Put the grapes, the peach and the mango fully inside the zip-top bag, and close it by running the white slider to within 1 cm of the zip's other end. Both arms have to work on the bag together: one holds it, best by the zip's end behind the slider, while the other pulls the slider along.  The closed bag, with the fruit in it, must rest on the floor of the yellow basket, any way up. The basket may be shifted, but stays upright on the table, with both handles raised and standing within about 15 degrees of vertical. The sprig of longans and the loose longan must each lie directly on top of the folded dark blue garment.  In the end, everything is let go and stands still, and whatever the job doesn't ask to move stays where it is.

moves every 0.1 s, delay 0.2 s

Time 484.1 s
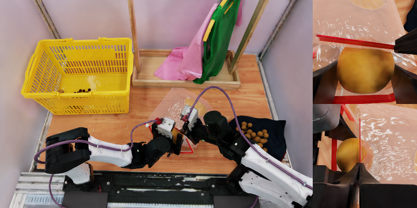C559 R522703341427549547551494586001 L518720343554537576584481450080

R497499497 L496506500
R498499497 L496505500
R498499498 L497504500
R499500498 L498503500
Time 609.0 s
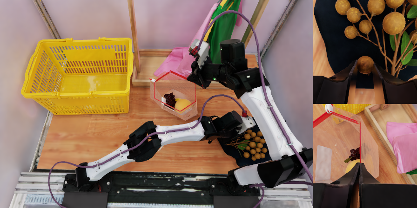C559 R527661376427549547551494586001 L584735347570567523531500405026

hold
hold
hold
hold
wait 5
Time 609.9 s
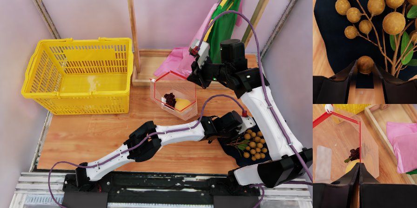C559 R527661376427549547551494586001 L584735347570567523531500405026

hold
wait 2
L500498500500500499508
L500497500
L500496500500500500514
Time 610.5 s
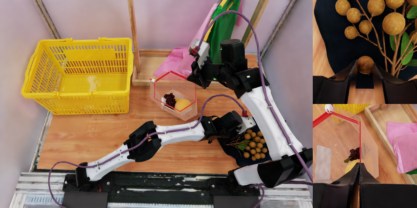C559 R527661376427549547551494586001 L584735347570567523531500405026

L500493500500500500512
L500479500500500499509
L499465500
L492455497
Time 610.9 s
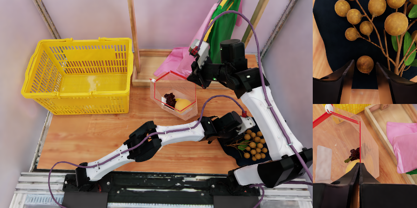C559 R527661376427549547551494586001 L584736347570567523531500405038

L488445495501499498500
L476446489502498496500
L465456484501498496500
L465471485501497497500
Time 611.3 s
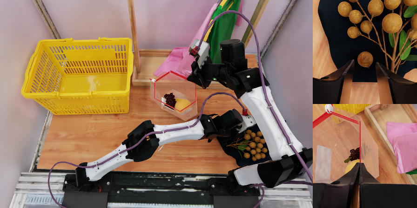C559 R527661376427549547551494586001 L581727346570568523531500405038

L470479484502497495500
L473484483502497494500
L466489478501497495500
L478484484501497494500
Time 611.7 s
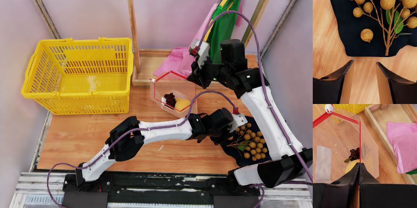C559 R527661376427549547551494586001 L567722342569568525533501406038

L480479485502497492500
L478479485503496492500
L467486481502496494500
L475487484501497495500
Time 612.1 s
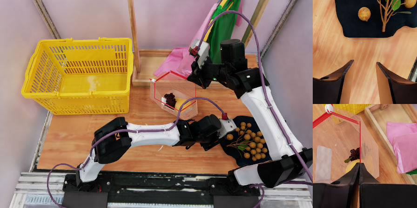C559 R527661376427549547551494586001 L559721337570566526534501406038

L477484486501497494500
L474486486501496494500
L464491482501495495500
L473491485501496496500
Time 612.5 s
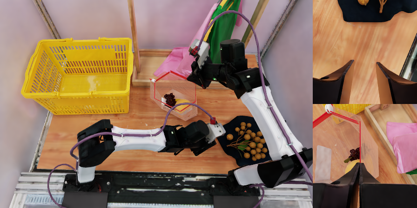C559 R527661376427549547551494586001 L549719332571564528536501407038

L475484489500495495500
L474481493499493494500
L465483492497492496500
L456473496494489495500
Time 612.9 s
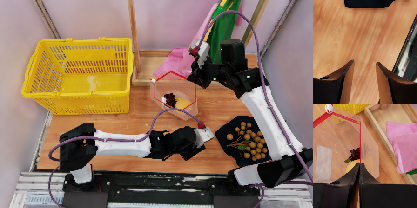C559 R527661376427549547551494586001 L537716327573561531539500408038

L451464500492486494500
L443461505488482495500
L438461509486480497500
L435466514484478499500
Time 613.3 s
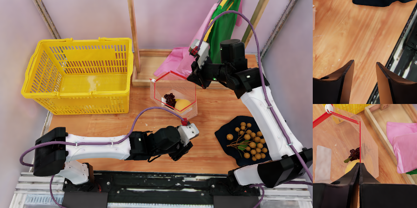C559 R527661376427549547551494586001 L527705325576556534545493411038

L434471513482478501500
L438471511481479501500
L442465511481480499500
L453464512480481497500
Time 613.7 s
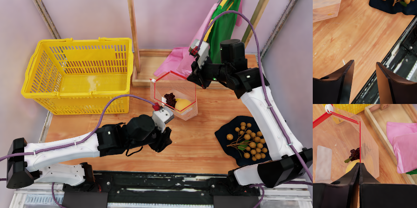C559 R527661376427549547551494586001 L506689330571555544564478426038

L459469513479482496500
L470477516476484497500
L478483517475485496500
L484484519474486495500
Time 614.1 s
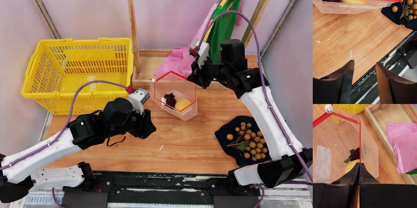C559 R527661376427549547551494586001 L493677337565557550575463445038

L488486519474486494500
L489485519473486494495
L490483519474486493495
L490482519474486492495
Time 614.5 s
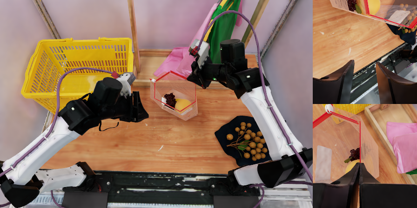C559 R527661376427549547551494586001 L487671347560563549580449469037

L490483518474486492500
L489483518473485492500
L490482519473485492500
L489483519473485492500
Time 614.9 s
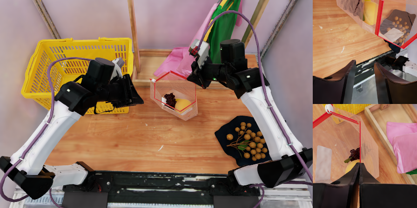C559 R527661376427549547551494586001 L483666354557567547579439491033

L489484519473485492500
L489486517473484491495
L490486517472484491495
L496493516472484491500
